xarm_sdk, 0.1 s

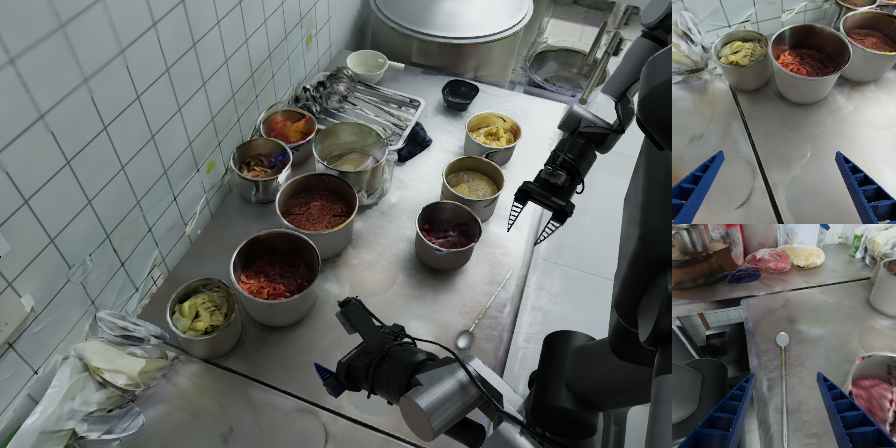R 210 -137 166, 24 86 -44, 96 -26 0, 59. L 457 297 220, 72 -33 -62, -42 -91 0, 101. Camera 283 727 1109, 25 -59 -76, -92 -39 0
right.set_servo_cartesian([210.2, -136.9, 165.7, 179.6, -63.7, 75.1])
right.set_gripper_position(500)
left.set_servo_cartesian([457.1, 297.1, 219.6, 179.8, -52.0, -24.6])
left.set_gripper_position(850)

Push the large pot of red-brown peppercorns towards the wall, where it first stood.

right.set_servo_cartesian([210.2, -136.9, 165.7, 179.7, -63.7, 75.1])
right.set_gripper_position(506)
left.set_servo_cartesian([455.6, 302.9, 219.5, 180.2, -51.7, -24.5])
left.set_gripper_position(849)
